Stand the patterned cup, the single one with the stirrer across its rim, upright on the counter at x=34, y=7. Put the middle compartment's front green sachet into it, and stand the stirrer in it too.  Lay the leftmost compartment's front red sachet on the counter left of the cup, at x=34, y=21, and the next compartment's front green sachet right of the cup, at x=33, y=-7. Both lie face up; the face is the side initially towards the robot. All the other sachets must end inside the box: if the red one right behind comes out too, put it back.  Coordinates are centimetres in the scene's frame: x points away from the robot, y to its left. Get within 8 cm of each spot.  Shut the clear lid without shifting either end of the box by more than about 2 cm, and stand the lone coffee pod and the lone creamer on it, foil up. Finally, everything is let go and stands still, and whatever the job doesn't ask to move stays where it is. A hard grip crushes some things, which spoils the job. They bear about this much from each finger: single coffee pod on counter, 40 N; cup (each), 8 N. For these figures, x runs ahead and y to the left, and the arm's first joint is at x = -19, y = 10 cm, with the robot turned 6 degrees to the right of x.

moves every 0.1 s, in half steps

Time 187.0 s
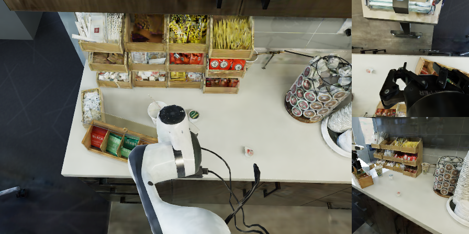C563 R503736318503599489400503501088e526636212

R456506502507528502500
R410512506514554504500
R370518507519576508500
R350520505520586509500
R347522504520590509500
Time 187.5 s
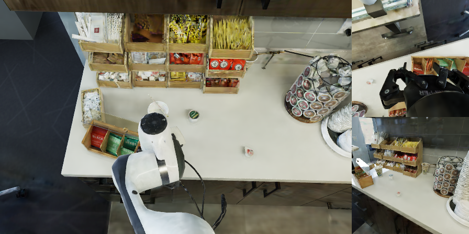C563 R485739319498600498407499536088e523636212

R351520506522592511500
R354522512522594511500
R354524516522594511500
R359528528522594511500
R370530540520588509500
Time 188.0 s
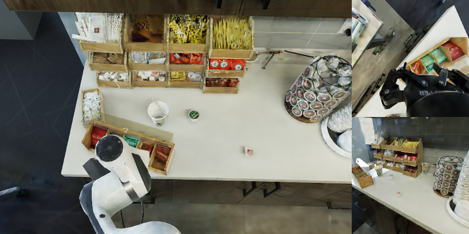C563 R458743320497599516442485580088e518637215

R403522539513566510500
R406522549512562511500
R429516546507550509500
R418518551510554510500
R425516544507546509500
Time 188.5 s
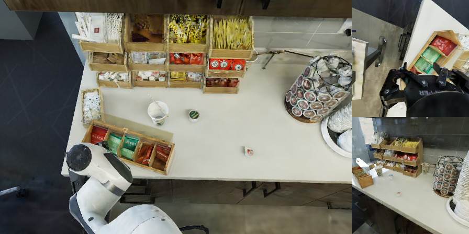C563 R443747326502597526474476594088e515638228

R402524553512558511500
R383532562513572513500
R375542571513578513500e406558606
R368554578513580513500e328570540
R392566586509568508500e302576505
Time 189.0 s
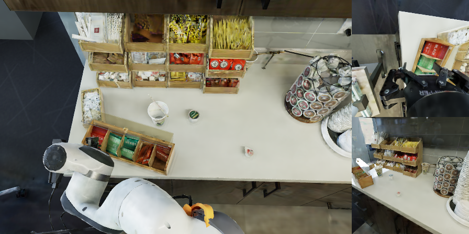C563 R428753333505595530506470595088e511644245

R409572598514560504500e291582485
R421548586515552503500e311572469
R427524579518542501500e335560460
R434502571521532501500e365550456
R441484560522522503500e395538458
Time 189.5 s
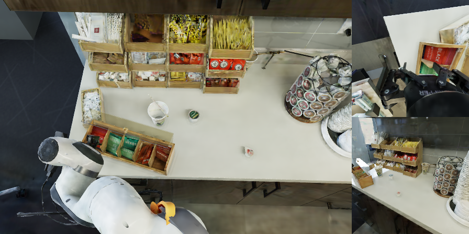C563 R423763340511595528524470592088e495650247

R452476546518514503500e428526468
R467482529511508504500
R483490521505506503500
R494496518502506503500
R494496515
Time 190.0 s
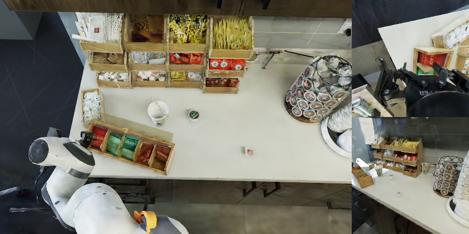C563 R419761343512593534528464589088e487653243

R492498509
R491498505
R491500502
R496500501
hold
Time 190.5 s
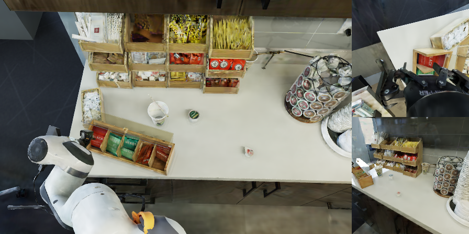C563 R418761344511593534529464589088e486653243

hold
hold
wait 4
R508496514500500500479
R514492527500500500479
R518490532500498500480
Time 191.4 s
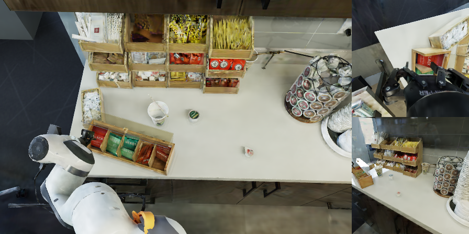C563 R418760345512593534530464588077e486654243

R516494536500498500481e487510500
R515500534499496498490e480512498
R509502531499496498491
R502504522
R499508518
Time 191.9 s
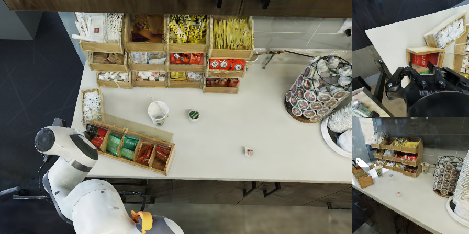C563 R421759351511593534532464588057e485655243

R502508519e475516494
R503510520e474516493
R503510520
R501508514500494497500
R500506510500494497500
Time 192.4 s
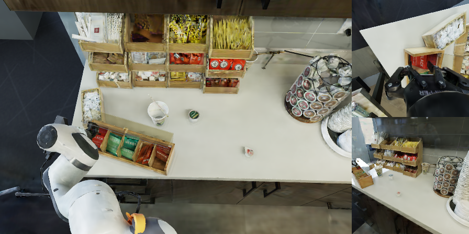C563 R422760354511593534531464588057e482657243

R501504507
R501502504
hold
hold
hold
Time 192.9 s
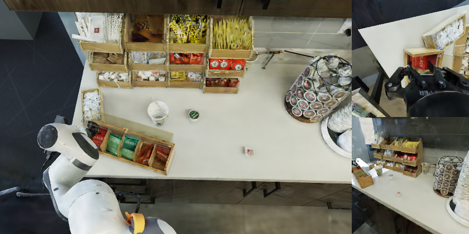C563 R422761354511593534530464588057e481657243

hold
hold
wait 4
R500502497
R499506496
R499508496
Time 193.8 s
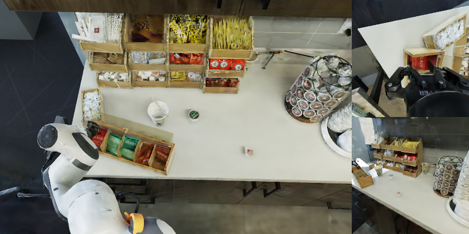C563 R422761355511593534529464589057e481658243

R499512493
R501510494e484506487
R502508496e487506487
R502504496
R502504496
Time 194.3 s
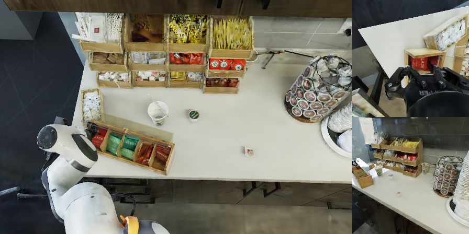C563 R421762354511593534529464589057e479658242

R505504496
R506502498
R505502496
R503504495
R502502496
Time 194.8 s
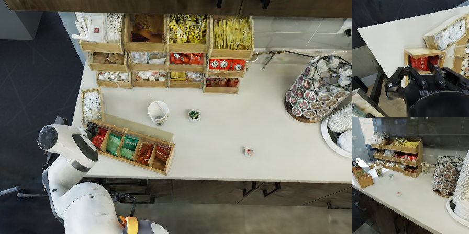C563 R422762354512593534529464589057e479659242

R501502494
hold
hold
hold
hold
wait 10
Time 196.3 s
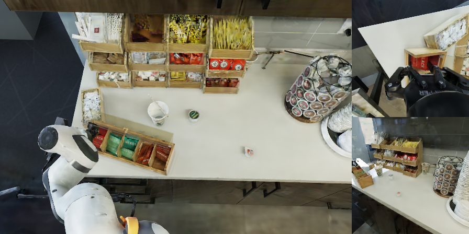C563 R422762354511593534529464589057e479658241

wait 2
R499502498
R498502494
R497500490
R494498487
R493496482e488500476
R494494479e486500470
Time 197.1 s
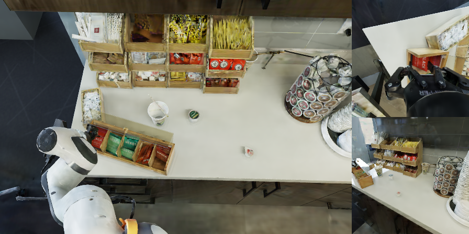C563 R421762351511594533529465589057e479658240

R494494477
R493496478
R497500487
R500500490502502499494
R500498490502502499494e483506475
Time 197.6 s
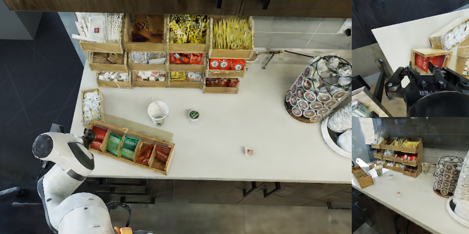C563 R419762347511594533529465589054e478657236

R499496493502502499495e482508474
R499498496502502499489
R497502500503500498489
R501506507502500496477
R502506512503500495486
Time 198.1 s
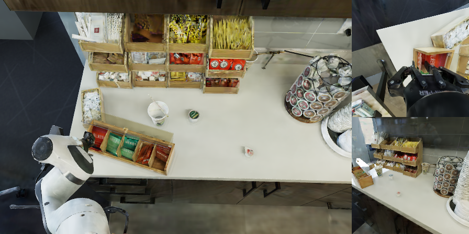C563 R419762344510594533530466589035e477657233

R501506514503500495474e470522485
R500506516503500495484e468524482
R501506517503498495473
R501506520503498495480
R501504520503498495488
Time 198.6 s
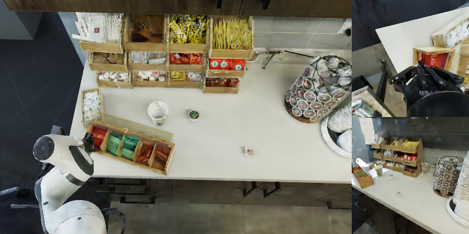C563 R420762344510594532530466589003e476658232

R499502518505498496500
R497504515503498495500
R497504515503498495500e477520493
R496504514
R496504514
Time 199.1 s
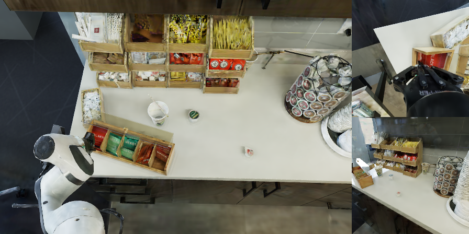C563 R420762346510594533529465589003e474659231

R497504510
R498502507
R497502505
R498502504
R498502504
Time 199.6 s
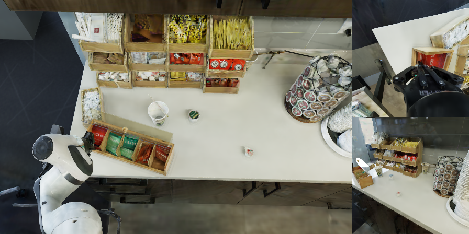C563 R420762346511593534529464589003e473660231

hold
hold
hold
hold
hold
R497478490
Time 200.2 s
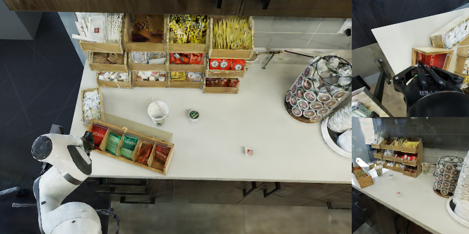C563 R419762347512593534529464589003e473660231

R495456481
R488438463
R483426444
R479432409
R478440382e551448426
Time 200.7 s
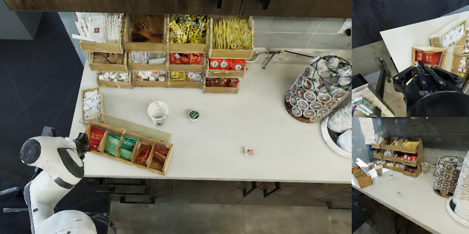C563 R417756343513593535527463589003e473659227

R531456378492506509497e580428431
R587476387487508513497
R646496404480512516497
R667504408473512521497
R677520405469510525497e670410479
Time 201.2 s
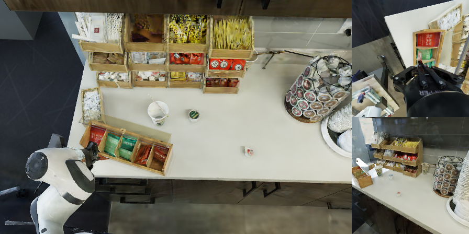C563 R433744329514593534534463586003e487648212

R674540397464508529497e637438454
R672554395464506529497e592468426
R677548405469506525497e553492404
R683536418478508520497
R683524425482508512497
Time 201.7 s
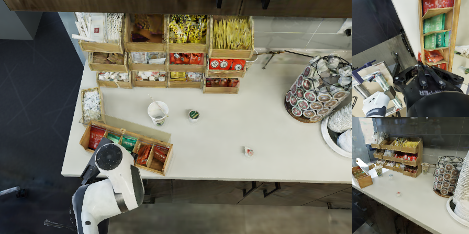C563 R465747316498599514544488589003e502642201

R682520426482510509497e487530403
R679522429480510511497e470534421
R675524450474514513497
R674526471468518518497
R663530508456522528497e510466631
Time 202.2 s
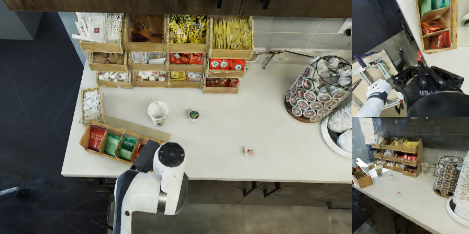C563 R496746309490599503552502586003e501645194

R648534538445526537497e563446703
R634538578435532547497
R611538603432532552497
R574540592443524548497
R540554601442524549497
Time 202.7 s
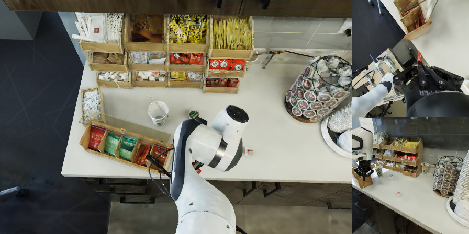C563 R522745321469593481562535570003e515639225

R510562574452516539497
R505558593449518538497
R499546572458514528497
R489550598457518529497
R478564623453520530497
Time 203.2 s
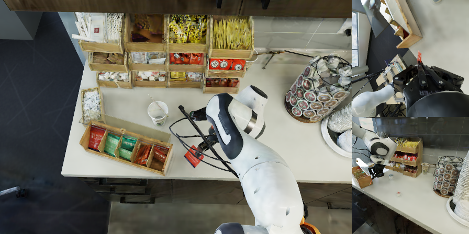C563 R524750337448579468559561553003e548647250

R462584610458516524497e645668658
R452608590464510519497e612662641
R454616555472506512497
R457602529479502509497
R470572514486500501497
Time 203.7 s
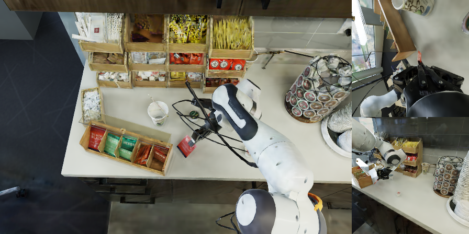C563 R518762350438567461554574540003e564665268

R481548508490500497497
R487534503492500496497
R490528497493500495497
R491530495493500495497
R488532492491500495497
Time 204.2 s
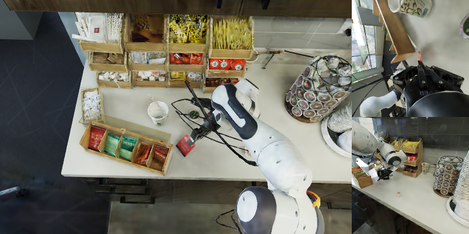C563 R517764351438567460555574539003e565668270

R488530492492498496497
R489524496
R494514499
R501504504
hold
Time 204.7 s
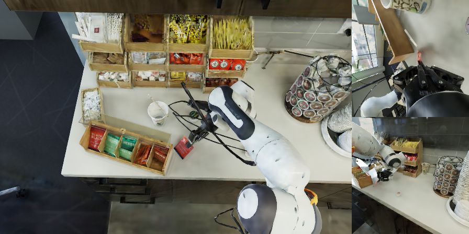C563 R516768350439567457555575537003e565670272

hold
hold
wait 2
R500498500500500500527
R499498498500500500527
R499498498500500500526
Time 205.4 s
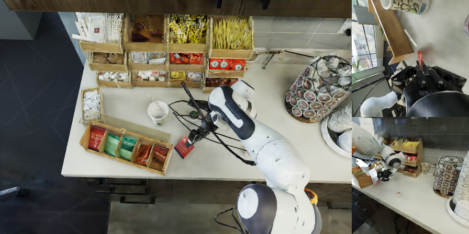C563 R516768351439567458555574538013e566671272

R500498497500500500517
R500498497500500500508
hold
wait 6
R525488516
R552478533
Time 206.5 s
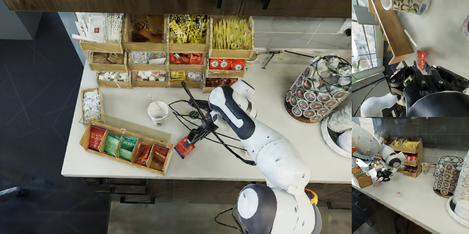C563 R517767351439567458555574538030e566670271

R572454514506496495506
R583440492514494492506
R576426444522486485514
R568410402528480478509
R533422359532478472512
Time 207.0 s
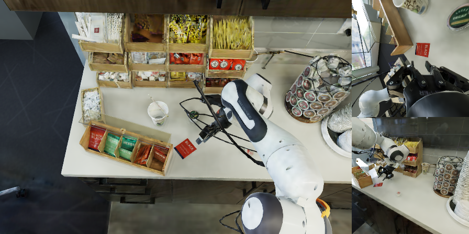C563 R529754349443573462556568547045e564662263

R503440331533478468500e330322319
R476470319532482467508e253342319
R483502347523490468500
R489514358522492467500
R500508395523494471500
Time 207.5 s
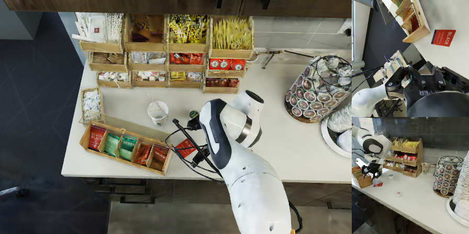C563 R522747324456583467557555561054e535640239

R493502388527494473500e218502377
R497502416525496480500e266518403
R488500392528492478500e244552369
R469502381529488472508
R449500379533486468508
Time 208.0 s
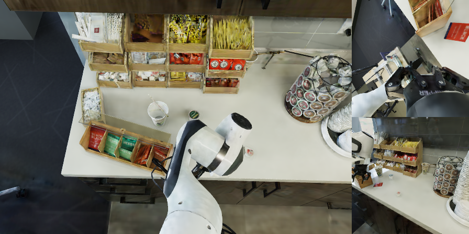C563 R515747307465590475558542570058e500643219

R422496406539484466510
R407492431544482465500
R391494472547480465507e387640311
R381498508548480467500e416634344
R373506540548482467508
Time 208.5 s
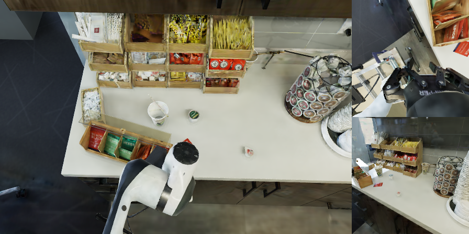C563 R492746298485599494552513584069e477661187

R368510556546484468500
R362510567543484471508
R354504573542482472505
R350508581540484476508e451578490
R349512587537484478500e446574510
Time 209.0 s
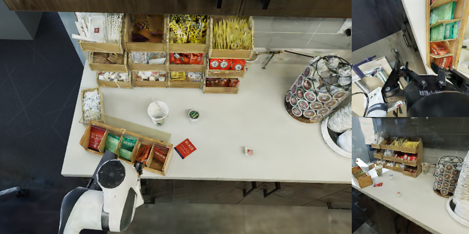C563 R463749308503598518540482590080e469678177

R354524596533486481508
R360532607531488481500
R383540616526490484506
R400542621521492488500
R439542623513496494500
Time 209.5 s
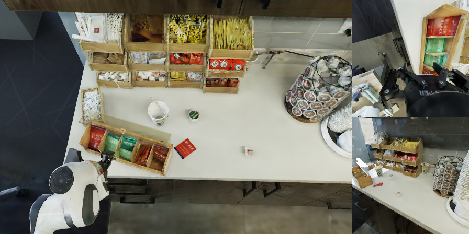C563 R441756322512593534530464589088e460689183

R468540623509498498500
R486524591e472500581
R492508560e488490553
R488496530502498506500
R484490512502496506500
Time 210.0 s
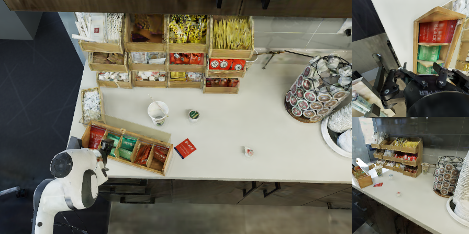C563 R439762336516592536529461587088e454694195

R485490507502496506500
R488490507502496506500
R493494503499498506500
R494496499498498507500
R496500498497498505500
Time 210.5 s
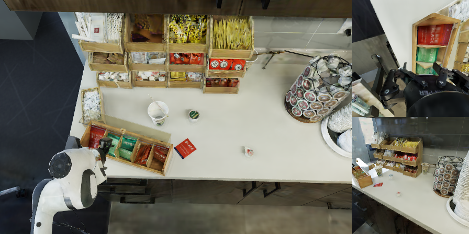C563 R437761337514592538529460587088e454693196

hold
hold
R503504500
R506502501
R505502503
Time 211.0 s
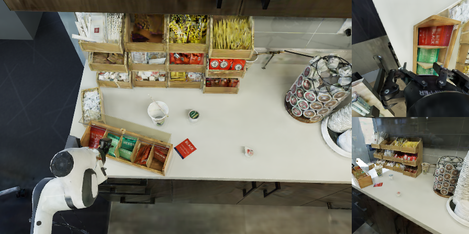C563 R437761336512592536529462588088e454690196

R504500502
R502500503
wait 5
R508506519
R513512533
R514516540502498499500
R511516542
